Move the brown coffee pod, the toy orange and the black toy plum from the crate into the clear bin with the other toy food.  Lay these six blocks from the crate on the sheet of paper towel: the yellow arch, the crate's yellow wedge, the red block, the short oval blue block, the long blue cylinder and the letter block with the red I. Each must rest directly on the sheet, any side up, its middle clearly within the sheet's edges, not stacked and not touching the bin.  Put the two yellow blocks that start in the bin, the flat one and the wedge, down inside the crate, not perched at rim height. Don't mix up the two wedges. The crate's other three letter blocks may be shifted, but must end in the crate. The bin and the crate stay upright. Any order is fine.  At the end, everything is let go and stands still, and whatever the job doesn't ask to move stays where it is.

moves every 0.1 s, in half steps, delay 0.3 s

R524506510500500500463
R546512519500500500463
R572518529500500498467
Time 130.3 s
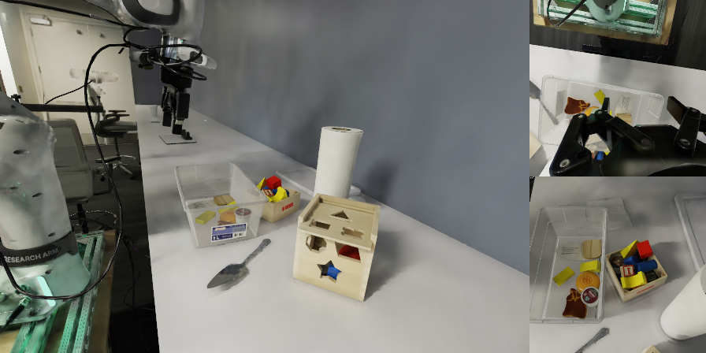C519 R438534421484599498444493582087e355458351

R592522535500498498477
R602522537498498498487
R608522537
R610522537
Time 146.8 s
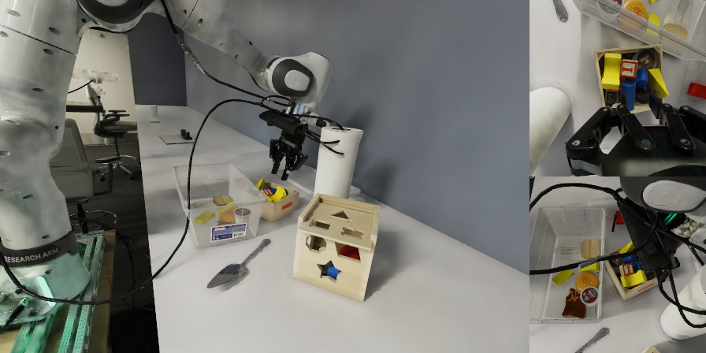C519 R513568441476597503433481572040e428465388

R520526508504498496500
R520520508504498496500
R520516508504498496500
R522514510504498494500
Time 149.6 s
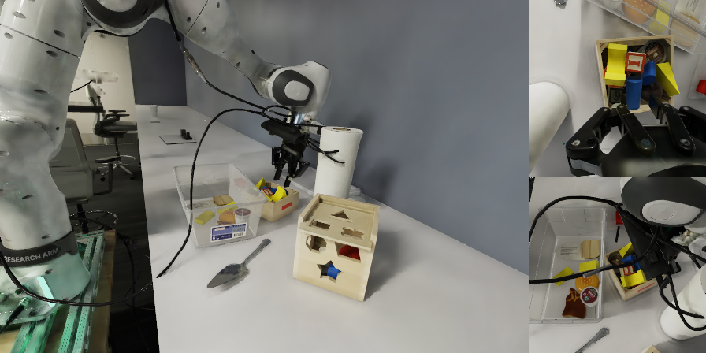C519 R515574442478597504432481571040e430467389

R500524506
R500526504
R498528504
R498526504
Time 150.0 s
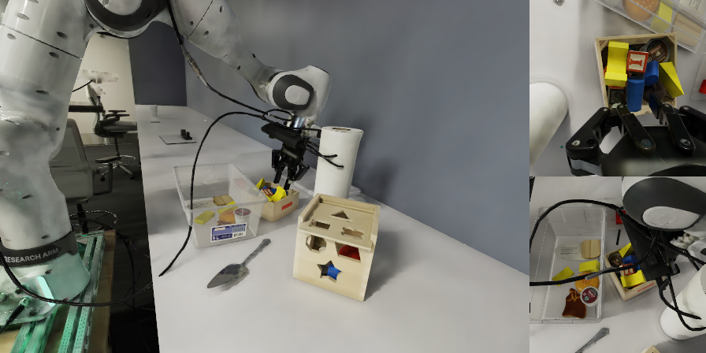C519 R515576442477597504432481571040e431468390

R496528504
R496528504
R496526504
R494522502
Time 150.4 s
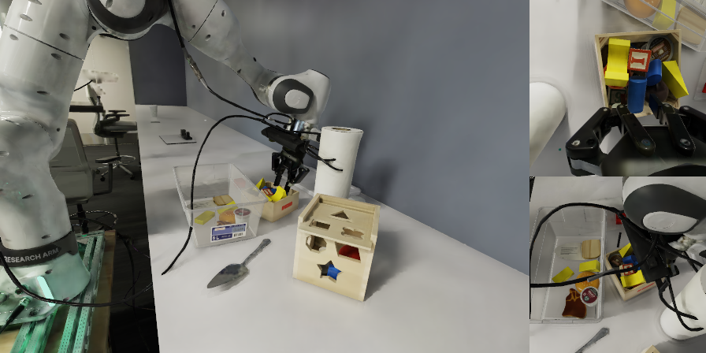C519 R515579443477597504432481571040e432469390

R494518502
R492514500
R492512500
R492510500
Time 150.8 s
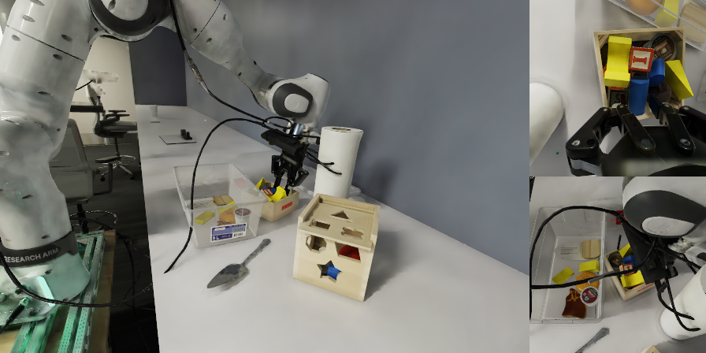C519 R515581443477597504432481571040e432469390

R492508500
R494508500
R494506500
R494506500
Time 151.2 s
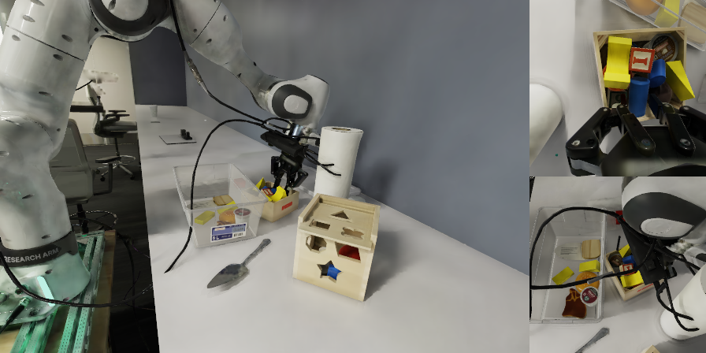C519 R515582443477597504432481571040e432469390

R494506500
R494502500
R496500500
R496496500
R498494498
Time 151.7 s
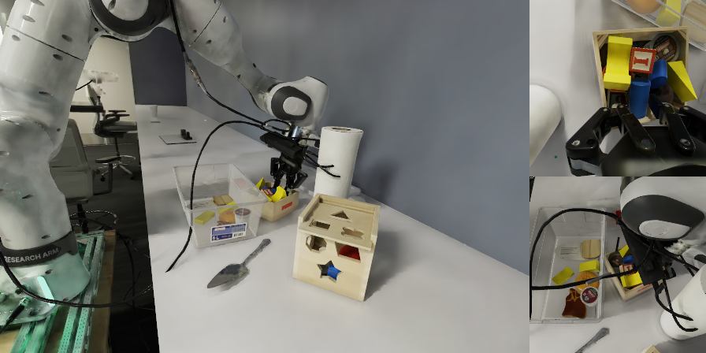C519 R515583443478597504432481571040e432469390

R498494498
R500496498
hold
hold
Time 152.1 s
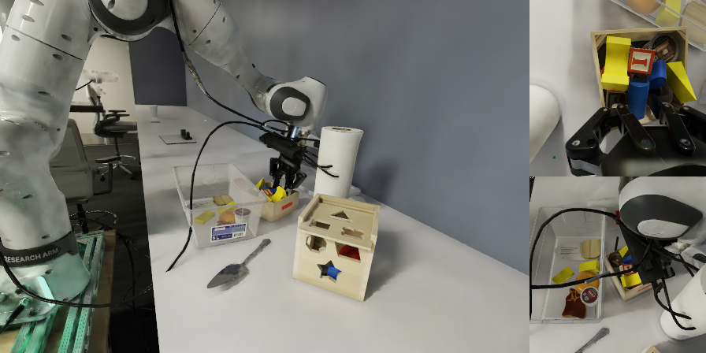C519 R514583443478597504432481571040e432469390

hold
hold
hold
hold
hold
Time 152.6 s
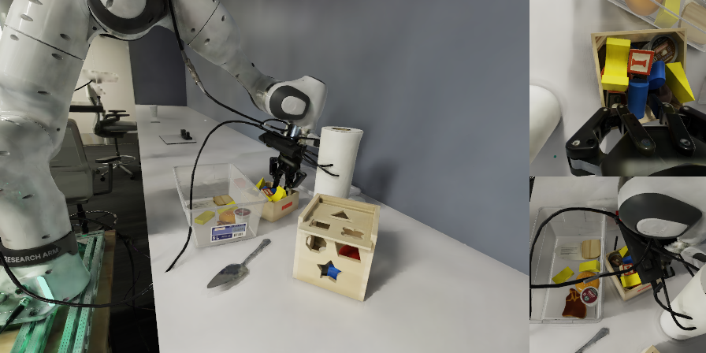C519 R514583443478597504432481571040e431469390

R500502500500500500460
R500502500500500500460
R500502500500500500463
R500502500500500500471
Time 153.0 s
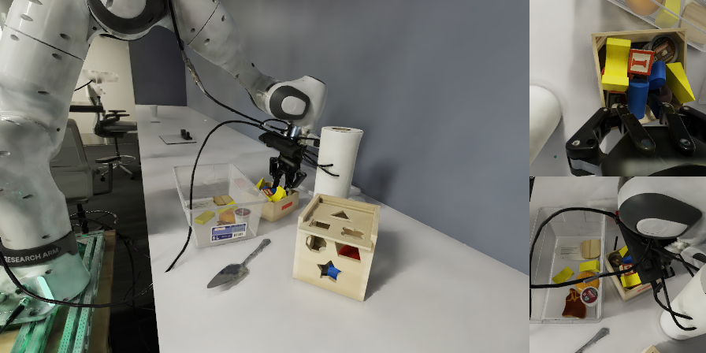C519 R514583443478597504432482571038e431469390

R500502500500500500471
R500502500500500500471
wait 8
R498484496
R494468490
R492432488
R490398484
R482364496
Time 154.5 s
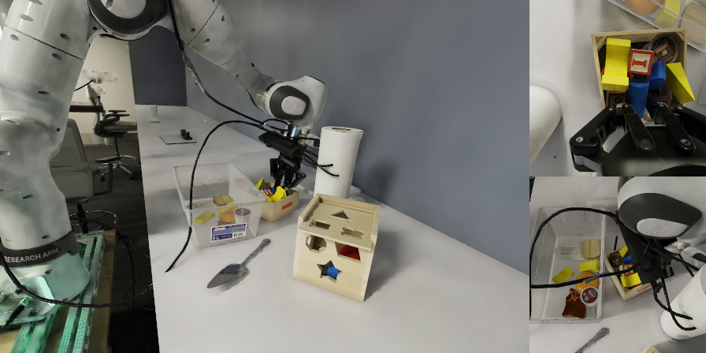C519 R514582443478597504432482571028e431468390

R476342508
R468338532500490500490
R459344550500480496490
R443362569498474494490
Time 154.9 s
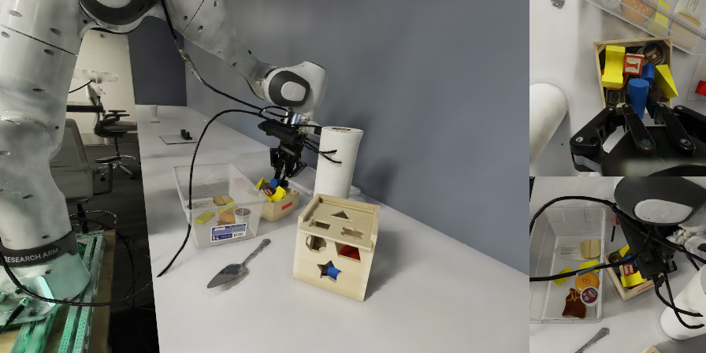C519 R514571442479598505431482571028e427465389

R433378577498468494490
R431406569496468494490
R433428557496470492490
R439444547494472492490
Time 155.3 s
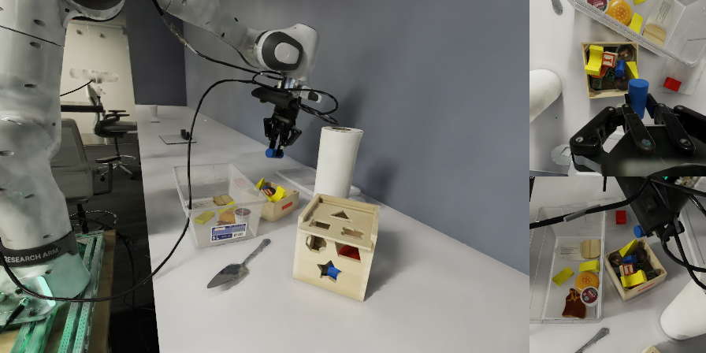C519 R507549451482598506425483564028e419460387

R458462524494480496490
R452476519494480496490
R444486521494478496490
R432492529494476494490
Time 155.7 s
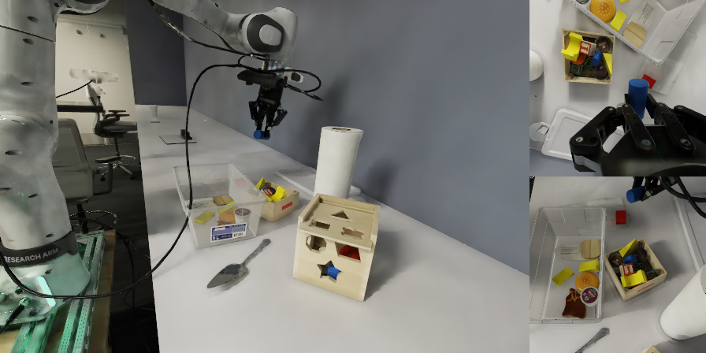C519 R497539464486599505417485554028e413458388

R446492519496480494490
R444504519496480490490
R446518517498478488490
R438530519498476488490
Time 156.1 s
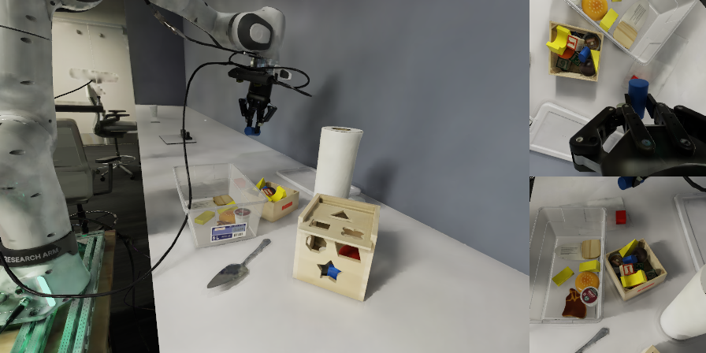C519 R489538470486599503413486547028e410457388

R452524511498480490490
R456534506498478490490
R460544504500478488490
R456558504500474488490
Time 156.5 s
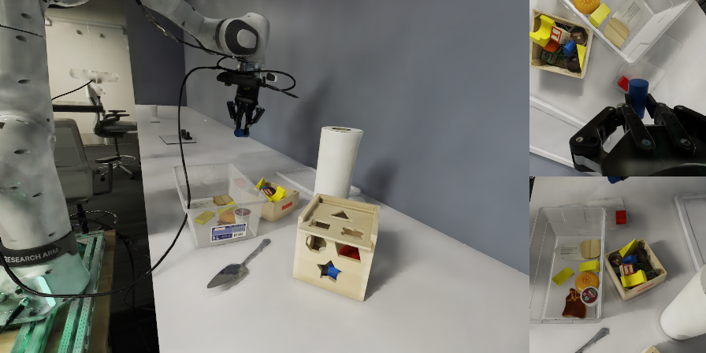C519 R479542475488599502409488540028e406456388

R466544500498478488490
R470548498498478488490
R474554498500476488490
R474566498500474488490
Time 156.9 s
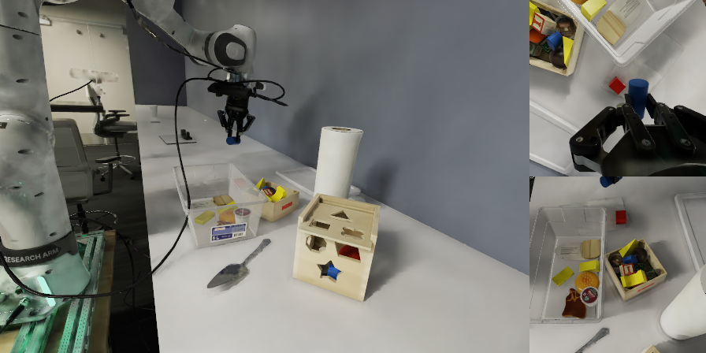C519 R472550478491600502406491532028e404455388

R482550494500478490490
R484556494500478490490
R490562496500476488490
R490574498500474488490
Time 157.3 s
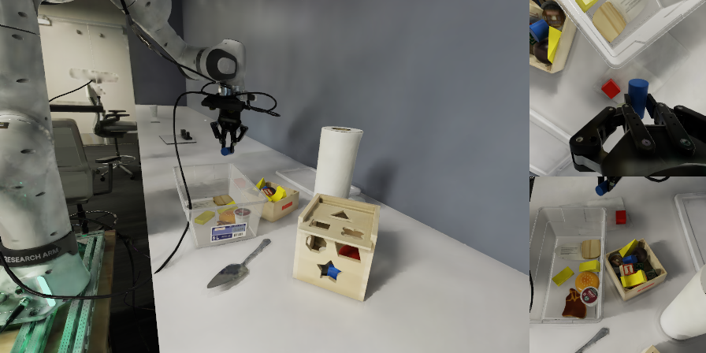C519 R467560479494600501403494523028e402455388

R494558500498478490490
R496558502498484494490
R502554506500488496490
R506552506500490496490
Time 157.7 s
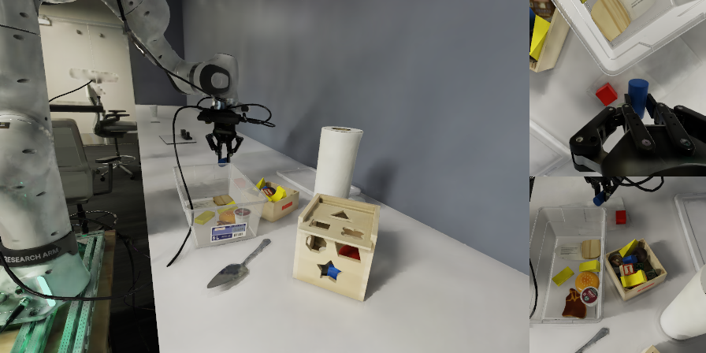C519 R464570478498600502401498515028e402455389

R508548506500492496490
R508540506498492498490
R508530506498494498490
R510522508498494496490
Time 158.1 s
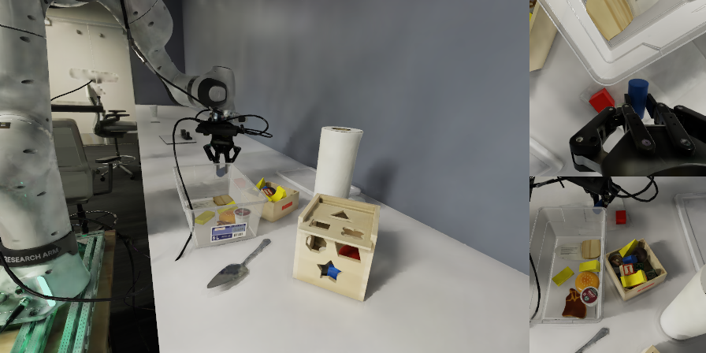C519 R463579478499600502401499512028e405456391

R510518508500494496490
R510518506
R508518506
R510518506
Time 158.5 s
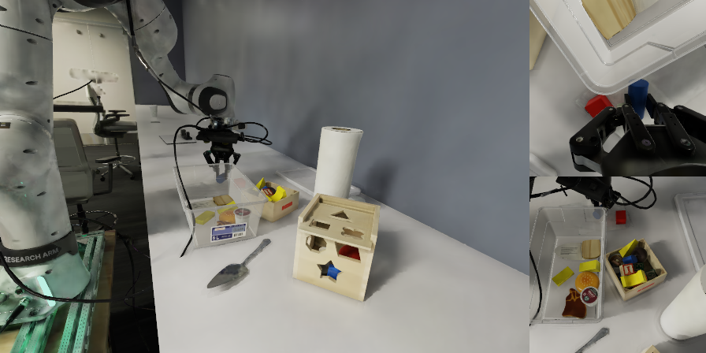C519 R462585478498600501401498511028e407457393

R510514506
R510508506
R510502506
R512498504
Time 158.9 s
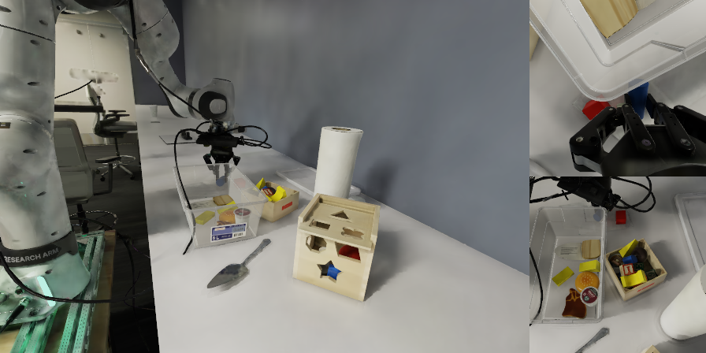C519 R462588478498600502401498510028e408458394

R512496504
R510496504
R508496504
R506496506
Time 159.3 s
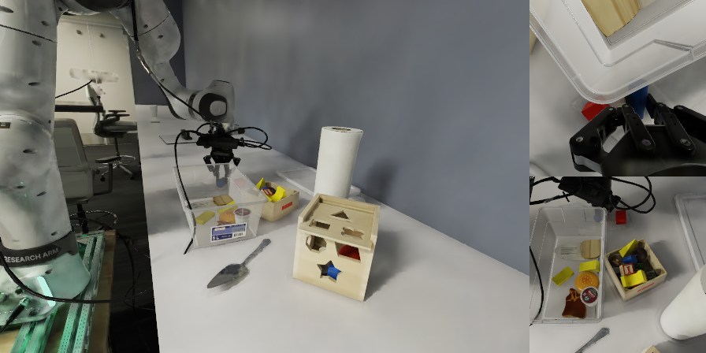C519 R462589478499600502400499509028e409458394

R504498504
hold
hold
hold
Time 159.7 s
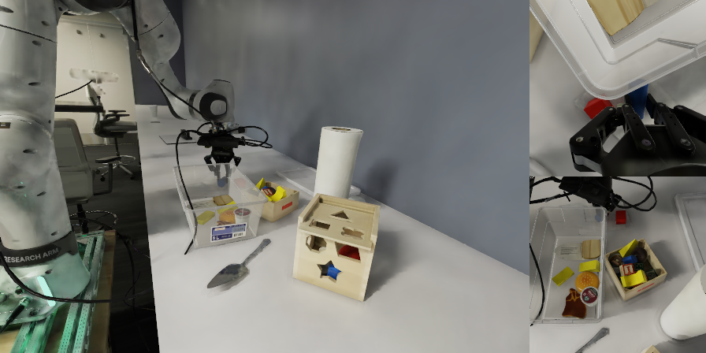C519 R463588479500600502400500508028e409458394

hold
hold
hold
hold
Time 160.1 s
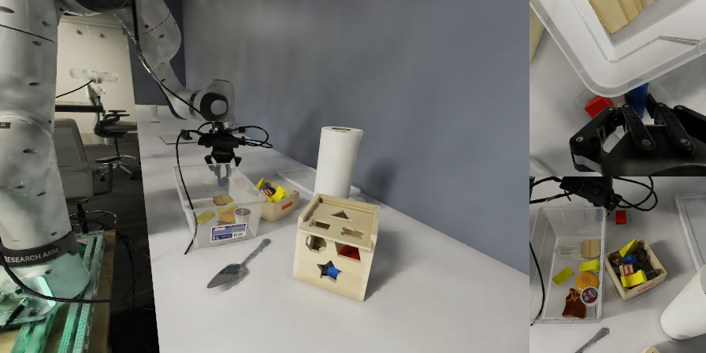C519 R464588479500600502400500509028e409458395

hold
R498498500498500500517
R498500498498500500517
R498500498498500500517
R498500498498500502510
R498474496
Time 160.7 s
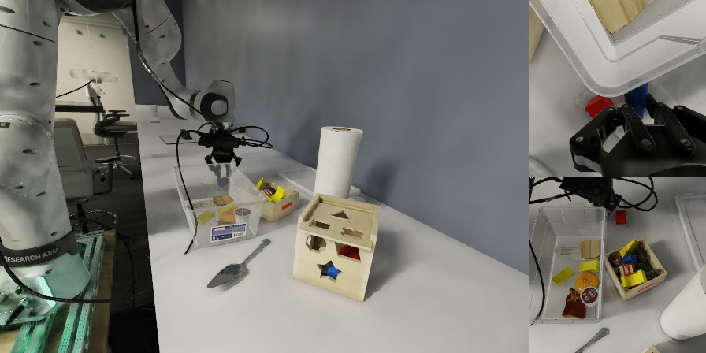C519 R464588479500600502400500509032e409459395

R496450494
R504412490500512504500
R508382486500522506500
R528370476498536510492
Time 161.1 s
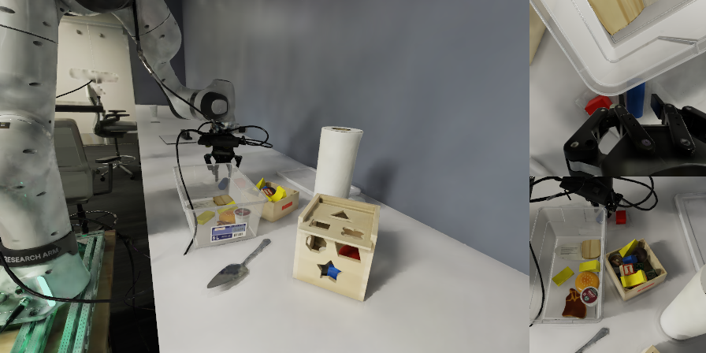C519 R464588479500600501400500509045e409458394

R544370469498544512492
R564390459498548514495
R581410453498550516500
R583438453498546516500
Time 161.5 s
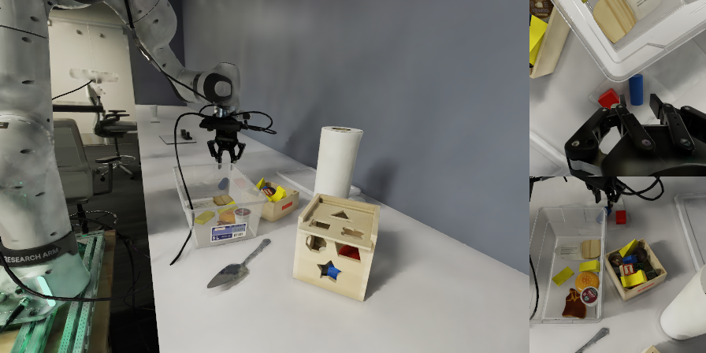C519 R467573477498600498402498520040e406456391

R578456459498542516500
R568474471500536514500
R566486475500536514500
R568492475500536514500
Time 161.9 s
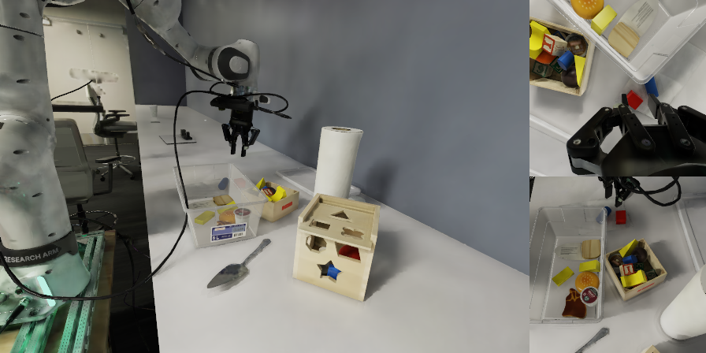C519 R480558468492600496410494543037e406456388

R566494475500534514500
R570502471500534514500
R572508469500534514500
R568510473500534514500
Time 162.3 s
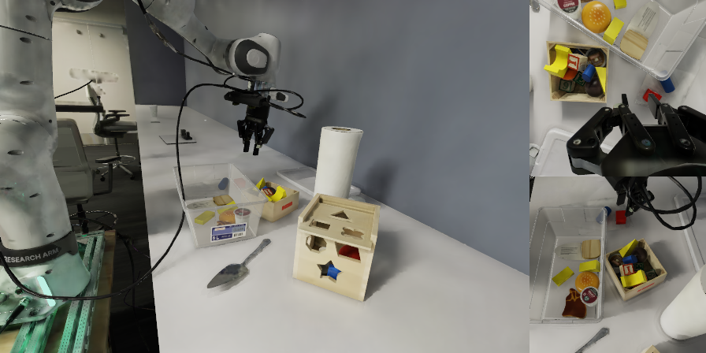C519 R491555461487599496420492560037e412458388

R566522471502534514500
R564534469502536514500
R556538471502534512500
R538548476502524510500
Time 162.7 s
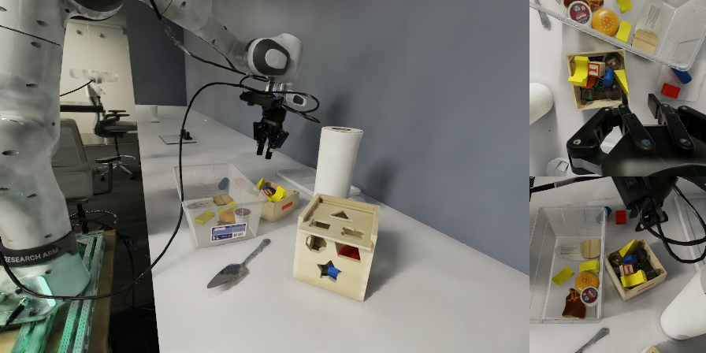C519 R502556453481598496432490573037e419461389

R522552486502512506500
R508550494504506504500
R504544502506504502500
R504536504506502500500
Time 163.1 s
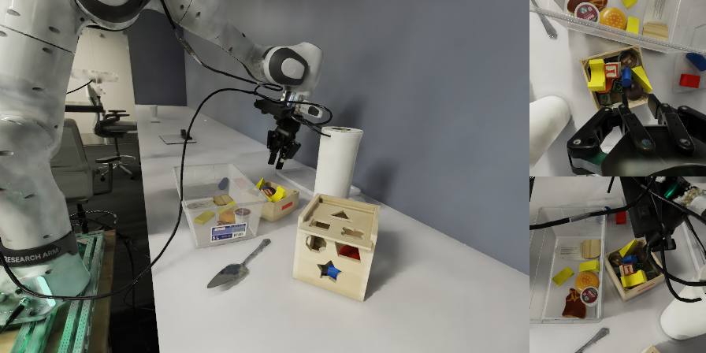C519 R510562446476597498444488582037e426465390

R500530504506502498500
R498528506508502496500
R494526506508502496500
R492524506508502496500
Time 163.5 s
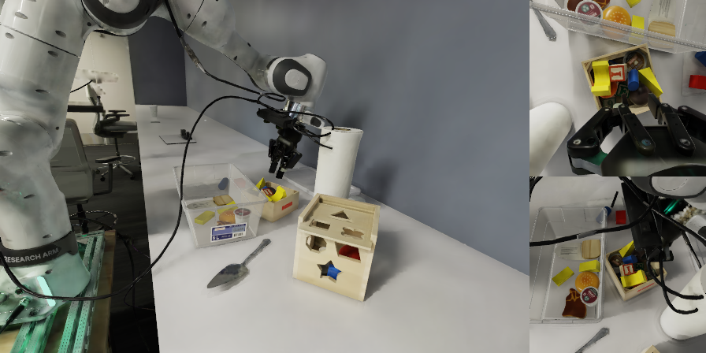C519 R510568444473596497446488583037e429467390

R490522504508500498500
R490522506508500498500
R492516506508500496500
R494512508508500496500
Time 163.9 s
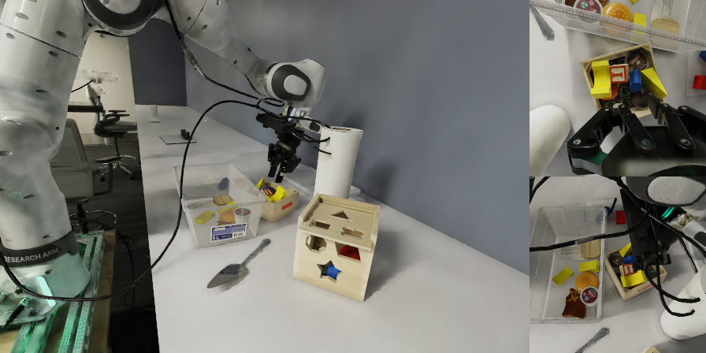C519 R510571443474596497446488583037e429467391

R496508508508500496500
R496504508508500496500
R496502508508500496500
R496502508508500498500
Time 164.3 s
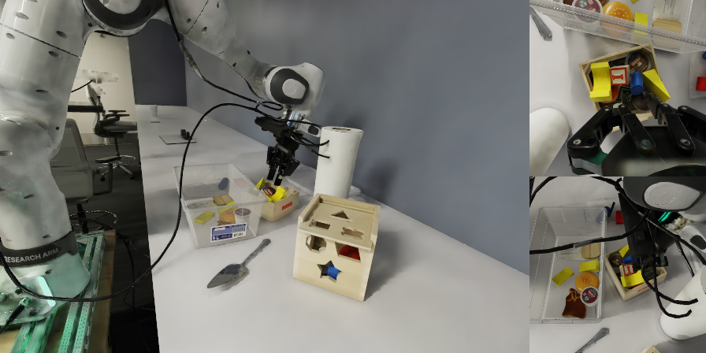C519 R509573443474596497446488583037e429467391

R494500504506500498500
R496498502
R496496500
R496496500
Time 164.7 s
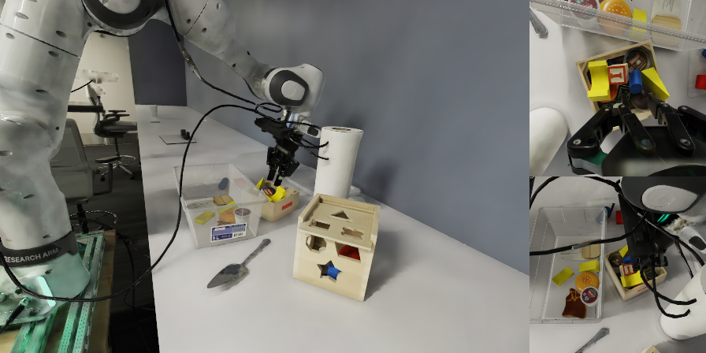C519 R509574444474597499447487584037e429467390

hold
hold
hold
hold
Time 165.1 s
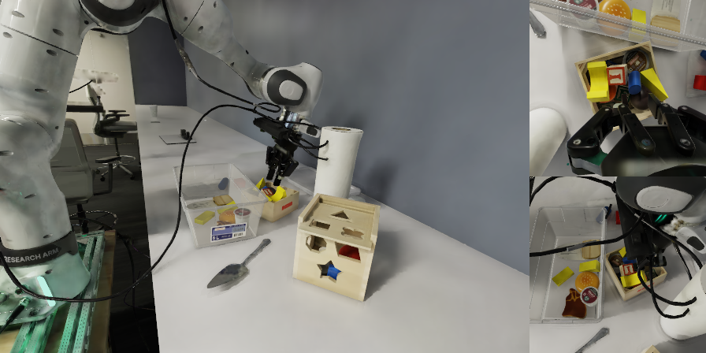C519 R508574444475597500446486583037e427466390

R502502502
R502502502
R502502502
R502502502
R504502502
R504502502
hold
hold
hold
R504502502
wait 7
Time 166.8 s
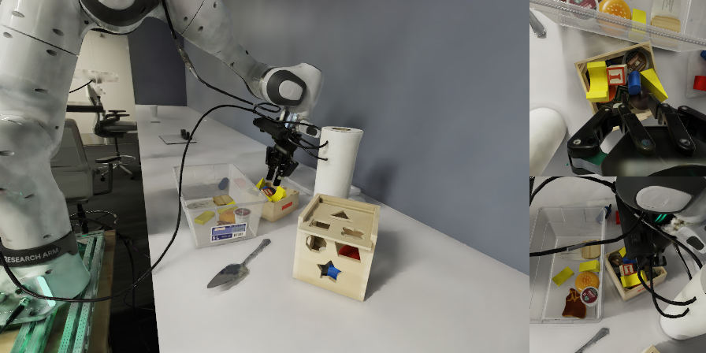C519 R508574444475597500446486583037e427466390

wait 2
R498506498
R496512498502498502500
R496512498
R494516498
R494516498
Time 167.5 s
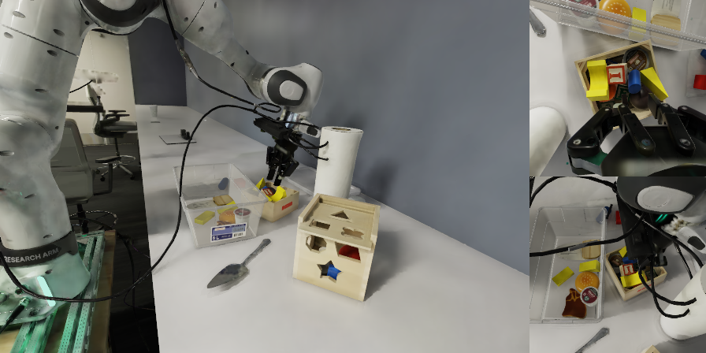C519 R509574444475597500446486583037e428466390

R494516498
R492516498
R488518496
R486518496
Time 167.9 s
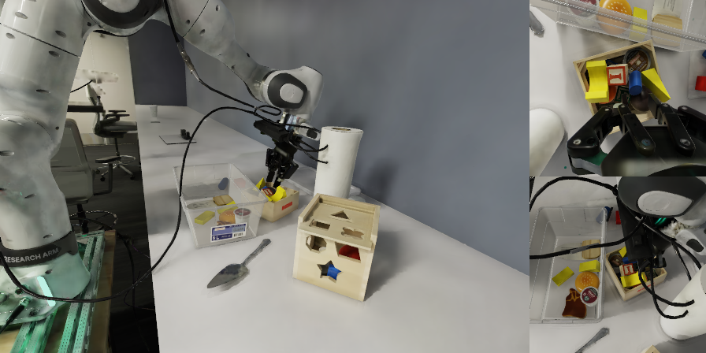C519 R508576444474597500446485583037e428467391

R484518496
R484518496
R484516496
R486514496
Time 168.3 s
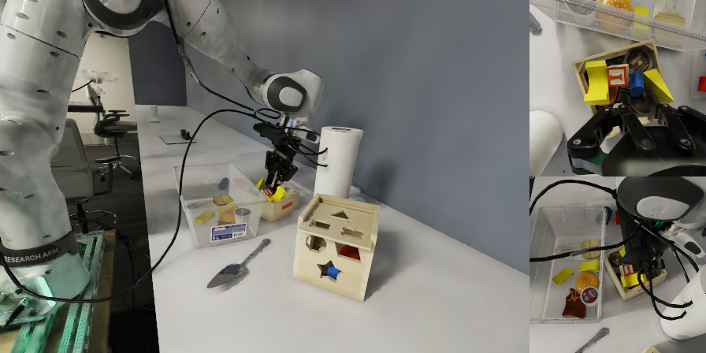C519 R508578444474596500446485583037e429467391

R486510496
R486506496
R488504498
R488502498
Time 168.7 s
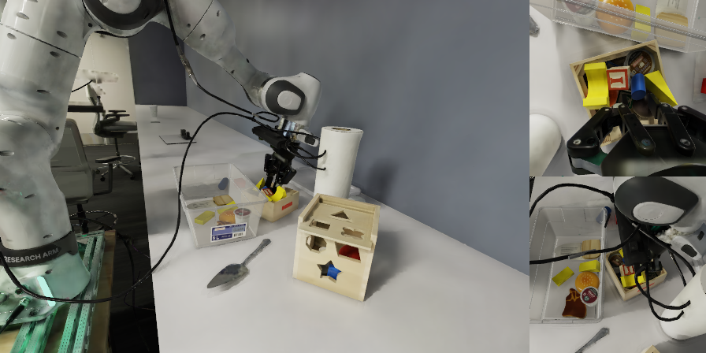C519 R507580443474596500446485583037e429467391

R488500498
R488500498
R488500496
R490496496
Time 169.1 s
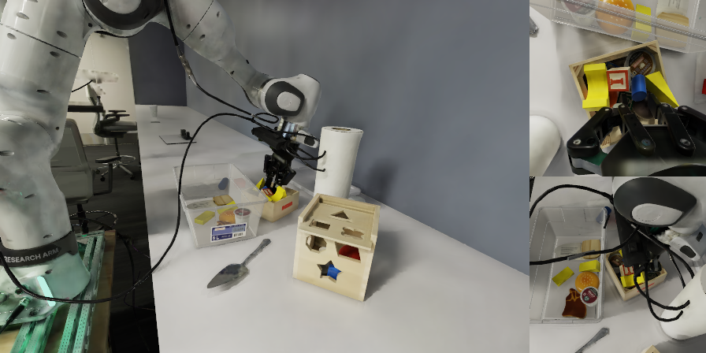C519 R507581443474596500446485583037e429467391

R490494496
R492496496500500498463
R494496498500500498463
R498498498500500500466
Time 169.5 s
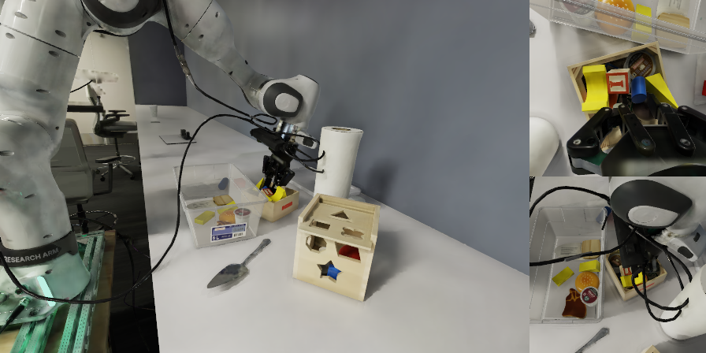C519 R506581443474597501446485582037e428466391

R500500498500500500476
R502500498500500500478
R502502498500500500478
R502502498500500500478
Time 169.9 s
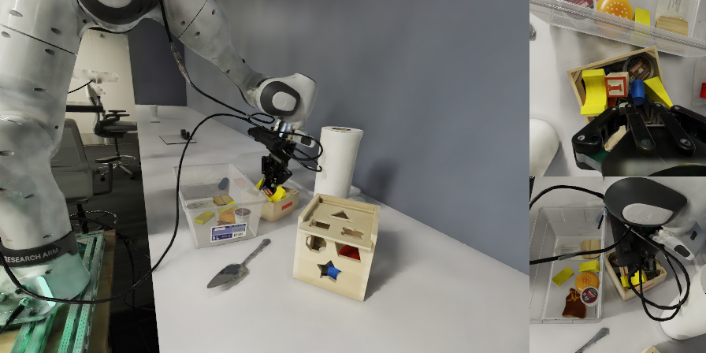C519 R505581443475597501445485582022e427465390

R502484498
R504468498
R506434504500506496490
R508404506498512490490
R500376516496524482490
R488360522494534476490
R462362530492540472490
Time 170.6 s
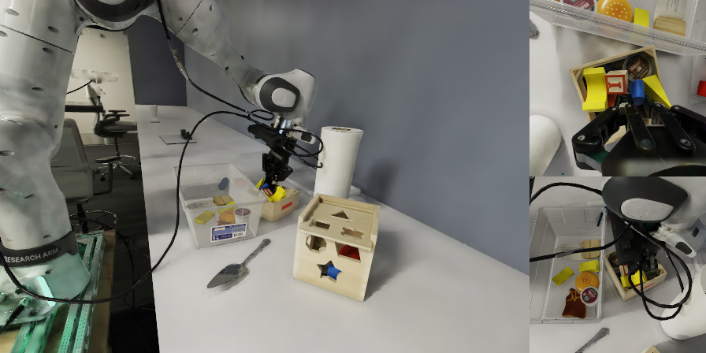C519 R506577443477597502445485582021e424464389

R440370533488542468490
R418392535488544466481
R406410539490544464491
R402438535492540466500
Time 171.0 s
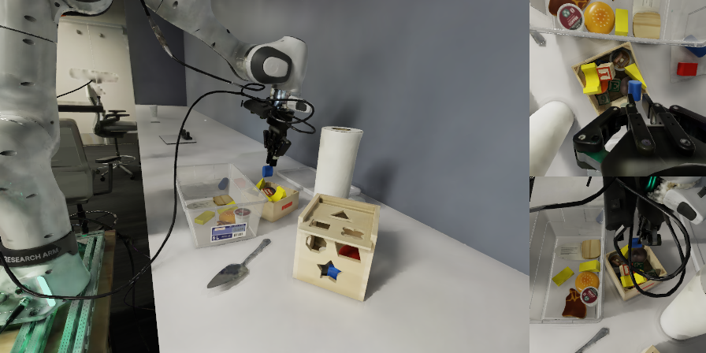C519 R505557448490599505457491590014e414458385

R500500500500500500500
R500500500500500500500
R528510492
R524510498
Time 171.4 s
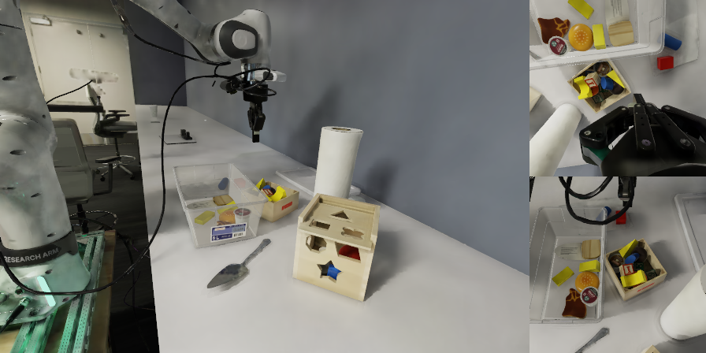C519 R492543456505600502472499596000e399452380

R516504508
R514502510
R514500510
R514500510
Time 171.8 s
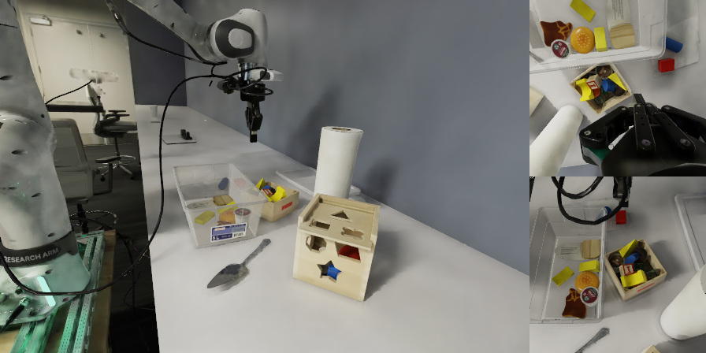C519 R492544454505600502472499596000e398452379

R524502498500508504540
R534502484498516504540
R536504474494530508540
R532504470492544512536
R526504470488552516526
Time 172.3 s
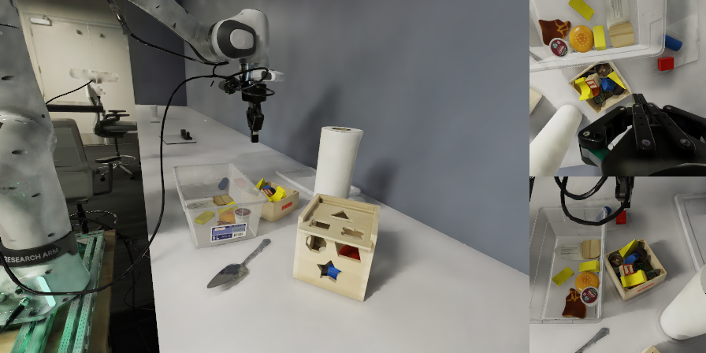C519 R494544454505600503473499596008e399452380

R524504472488556516517
R524506474488558516507
R522506474488558516500
R522508474486560518500
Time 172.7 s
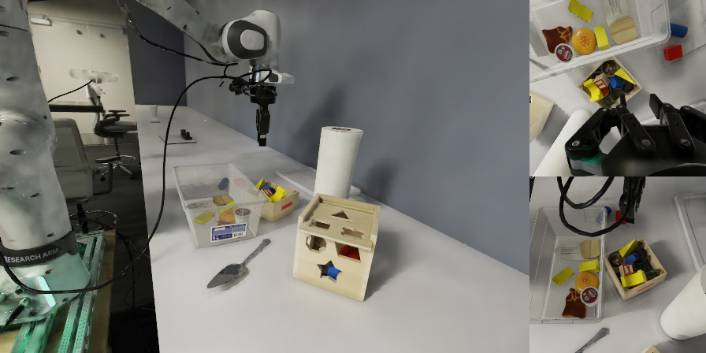C519 R499545450501600500490500600045e403454381

R522508474486560518500
R522508474486560516500
R522510476486558516500
R520510476486558516500
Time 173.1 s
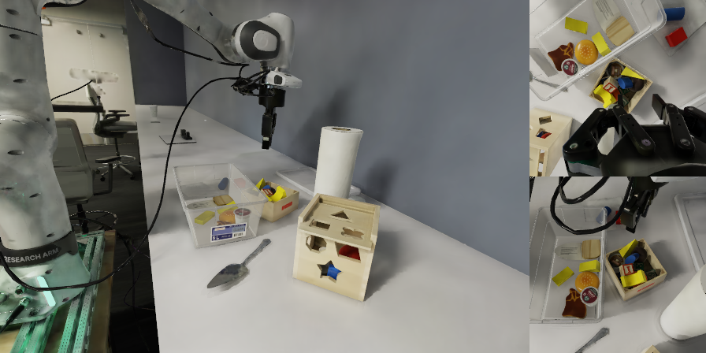C519 R503547446494600496517505598049e409456384

R520512476488560518500
R518514476488560518500
R518516476486560518500
R514518478486560518500
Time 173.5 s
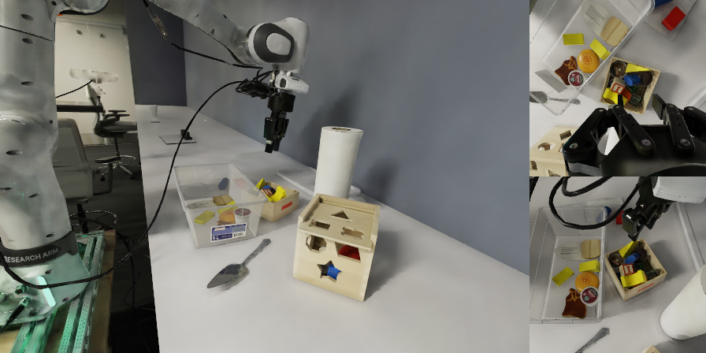C519 R507549442486599494542511590049e415458386

R512520480486560518500
R508534480488544514500
R504544482490528510500
R498546484492518508500
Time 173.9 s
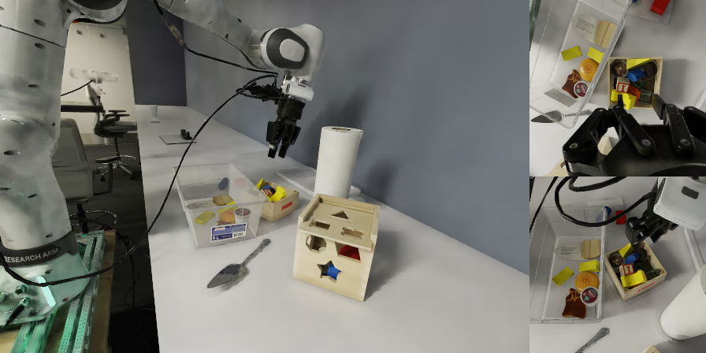C519 R510553439478597495564518574049e421462388

R496542488494514504500
R498532492496510502500
R494526494498510500500
R490522496498508500500
